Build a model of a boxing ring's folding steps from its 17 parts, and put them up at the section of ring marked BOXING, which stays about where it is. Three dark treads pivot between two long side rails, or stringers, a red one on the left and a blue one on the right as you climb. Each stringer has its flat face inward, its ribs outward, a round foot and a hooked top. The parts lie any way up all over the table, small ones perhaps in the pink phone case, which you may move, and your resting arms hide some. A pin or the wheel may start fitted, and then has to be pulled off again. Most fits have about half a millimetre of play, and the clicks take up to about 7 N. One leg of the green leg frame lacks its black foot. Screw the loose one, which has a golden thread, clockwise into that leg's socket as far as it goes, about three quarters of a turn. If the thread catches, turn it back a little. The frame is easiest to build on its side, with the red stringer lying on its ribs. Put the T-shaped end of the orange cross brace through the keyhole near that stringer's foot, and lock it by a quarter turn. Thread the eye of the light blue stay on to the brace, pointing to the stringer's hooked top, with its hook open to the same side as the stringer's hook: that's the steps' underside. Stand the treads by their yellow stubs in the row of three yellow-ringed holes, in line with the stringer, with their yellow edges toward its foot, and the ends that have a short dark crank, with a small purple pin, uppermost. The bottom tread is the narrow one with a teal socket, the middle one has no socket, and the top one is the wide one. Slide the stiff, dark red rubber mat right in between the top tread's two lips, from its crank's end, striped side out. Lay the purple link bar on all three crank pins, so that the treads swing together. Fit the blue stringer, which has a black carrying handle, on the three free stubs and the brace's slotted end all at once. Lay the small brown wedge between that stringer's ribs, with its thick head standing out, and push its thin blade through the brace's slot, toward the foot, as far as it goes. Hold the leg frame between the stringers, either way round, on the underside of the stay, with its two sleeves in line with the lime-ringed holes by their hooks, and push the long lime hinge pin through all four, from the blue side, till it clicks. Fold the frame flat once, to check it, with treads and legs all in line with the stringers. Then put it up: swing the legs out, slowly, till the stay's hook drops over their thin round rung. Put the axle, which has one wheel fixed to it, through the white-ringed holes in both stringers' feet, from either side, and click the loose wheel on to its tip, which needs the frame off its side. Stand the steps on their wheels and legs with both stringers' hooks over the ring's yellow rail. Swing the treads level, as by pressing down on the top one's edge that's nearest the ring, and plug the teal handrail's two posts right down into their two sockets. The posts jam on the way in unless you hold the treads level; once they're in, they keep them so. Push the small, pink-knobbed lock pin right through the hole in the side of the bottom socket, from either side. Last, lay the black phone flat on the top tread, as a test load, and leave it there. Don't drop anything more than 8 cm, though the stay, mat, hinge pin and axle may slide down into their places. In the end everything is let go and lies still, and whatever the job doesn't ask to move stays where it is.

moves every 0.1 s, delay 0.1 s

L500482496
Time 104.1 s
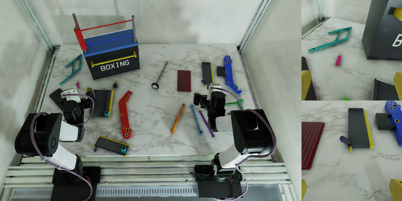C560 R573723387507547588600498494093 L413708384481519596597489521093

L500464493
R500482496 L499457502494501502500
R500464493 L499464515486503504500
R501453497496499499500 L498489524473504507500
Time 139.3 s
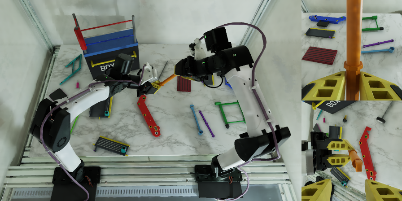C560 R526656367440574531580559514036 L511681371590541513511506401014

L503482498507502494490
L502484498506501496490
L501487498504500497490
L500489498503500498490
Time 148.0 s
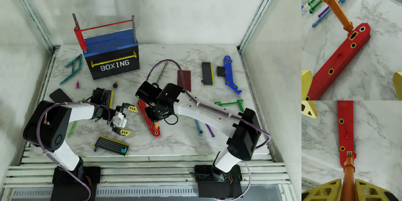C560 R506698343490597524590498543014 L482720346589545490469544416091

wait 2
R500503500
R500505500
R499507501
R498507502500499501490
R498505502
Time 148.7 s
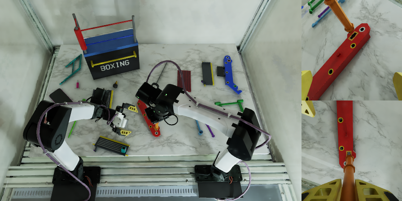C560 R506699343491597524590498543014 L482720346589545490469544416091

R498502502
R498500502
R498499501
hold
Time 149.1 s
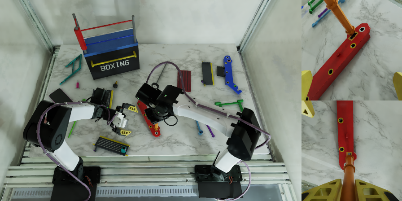C560 R506701343490597524590498543014 L482720346589545490469543416091

hold
hold
hold
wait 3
R499501499
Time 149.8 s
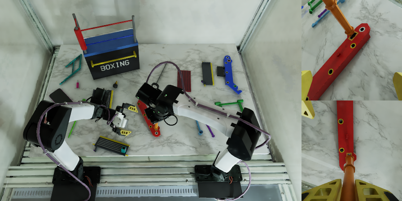C560 R506700343490596525590498543014 L482720346589545490469543416091

R500503500
R500505500
R500505499
R499505499
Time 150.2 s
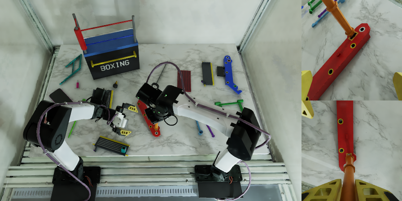C560 R506701344490596524590498543013 L482720346589545490469543416091

R499505499
R500508499
R500509499
R500508499
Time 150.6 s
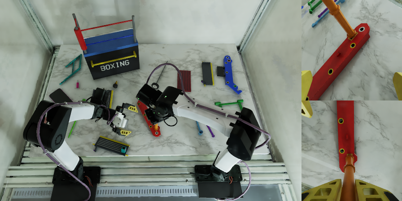C560 R506703344490596524590499543013 L482720346589545490469543416091

R499505500
R499502500
R499502500
R499502499
R499503500
R499502499
R499502500
R499502499
R499502500
R499502500
R499502499
R499502499
R499502500
R499502499500489500490
R499502499500478500490
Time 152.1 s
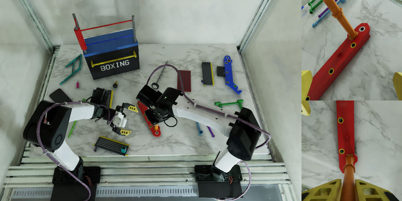C560 R506704343490596524590499544014 L482720346589545490469544416091

R498502498500469500490
R498502498500464500490
R498502497500460499490
R498502496500459499490
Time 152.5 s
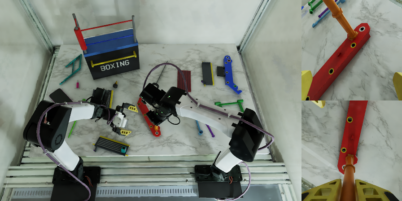C560 R506704344483596520575499566014 L482720346589545490469544416091

R498502496500458499490
R498502495500458500490
R499502495500457500490
R499502495501457499490
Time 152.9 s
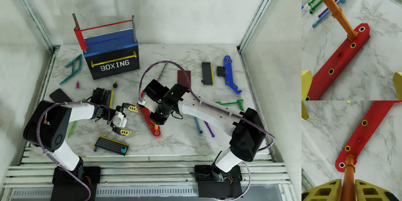C560 R506704344476596513546500589014 L482720346589545490469544416091

R499502495500457499490
R499501494500457498490
R500502495499457498490
R500502494499457498490
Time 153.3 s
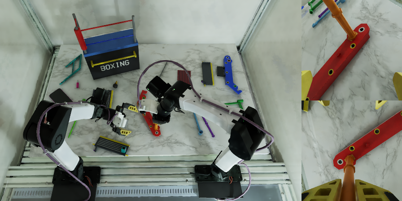C560 R506704343472596504508498600014 L482720346589545490469544416091

R501502494499457498490
R501501494499457498490
R501501495498468498490
R501501495498480498490
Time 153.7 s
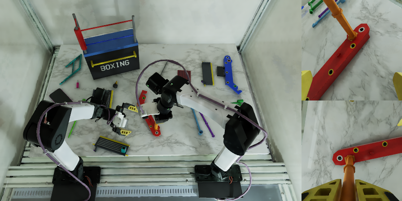C560 R506704343473596495474498597014 L482720346589545490469544416091

R501501495498489499490
R501501496497493498490
R501501496497496498490
R501501497497497498490
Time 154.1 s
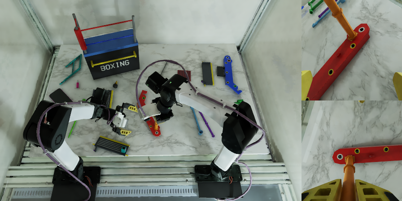C560 R506704343474596492459497591014 L482720346589545490469544416091

R500501497497498498490
R500501497497498498490
R501501497497499499490
R501501497
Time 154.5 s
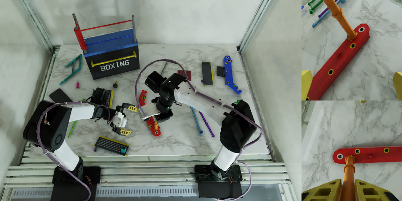C560 R506704343475596490458498591014 L482720346589545490469544416091

R500501497
R500501497
R500501497
R501500499499500500514
R501500500500500500500
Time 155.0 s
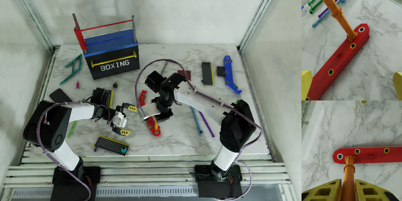C560 R506704343475596490457498590014 L482720346589545490469544416091

R501500500500500500530
R501495501501501500519
R501493501502501501510
R501493501
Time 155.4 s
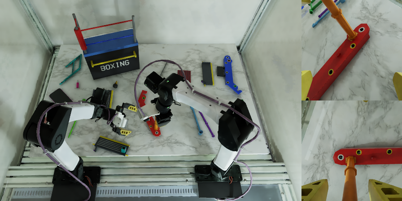C560 R506706343476596488457500590044 L482720346589545490469544416091

R501492501
R501492501
R501493501
R501493501
R501493501
R501493501
R501493501
R501494501
R501497501
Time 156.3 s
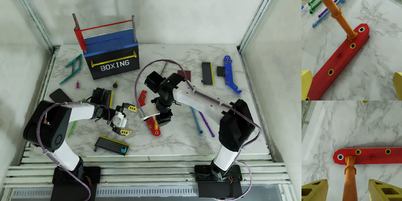C560 R506705343475596489457499590044 L482720346589545490469544416091

hold
hold
hold
R503492501
R505484502
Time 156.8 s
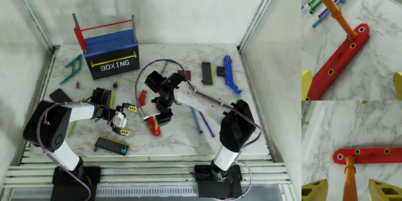C560 R506704343475596490457498590044 L482720346589545490469544416091

R507476502
R510472502
R519478504499508497488
R527484507498516496488
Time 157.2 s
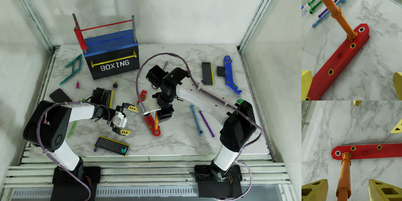C560 R507697345473596492459496591042 L482720346589545490469544416091

R536499511497529494493
R540509514496538494500
R543520514496545493500
R543526515496547494500
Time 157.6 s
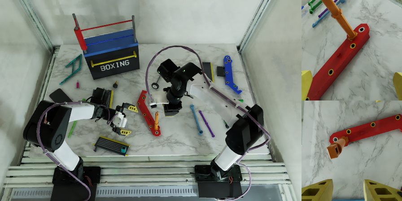C560 R518694349476597497487499599033 L482720346589545490469544416091

R540526517499549495500
R538524520501550497500
R537523518503550498500
R538524518503550499500
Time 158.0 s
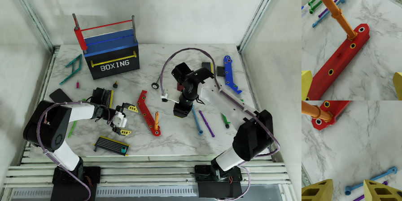C560 R532701351483599503535503594033 L482720346589545490469544416091

R538525515504550499500
R539525514505550499500
R538524512505549499500
R537523511506549500500
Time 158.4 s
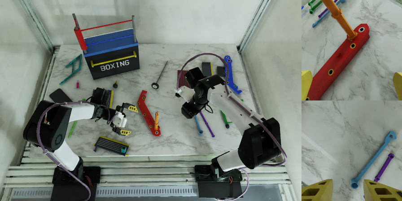C560 R545707352489599510576501565033 L482720346589545490469544416091

R534521509507545500500
R531520507507541500500
R520514508506527500500
R510510510505516500500
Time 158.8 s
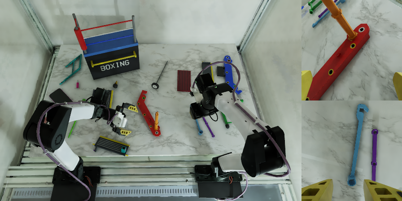C560 R555712352496599516595499530033 L482720346589545490469544416091

R503507510504507499500
R502507508503504499500
R502508506503502498500
R502508506503501498500
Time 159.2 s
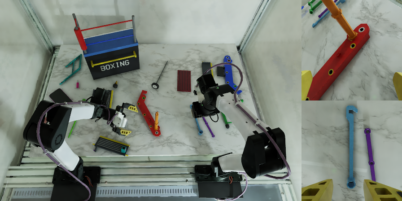C560 R557712353497598519598499517033 L482720346589545490469544416091

R502507504
R501504503
R500502502
hold
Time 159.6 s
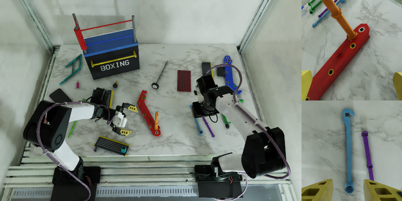C560 R558714354499598521599498516033 L482720346589545490469544416091

hold
R500502499
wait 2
R499516502
R499529505
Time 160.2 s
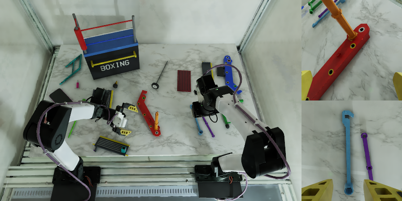C560 R558714354499598522599497516033 L482720346589545490469544416091

R498531506
R498527510
R496520514503500502500
R497514512503500502500
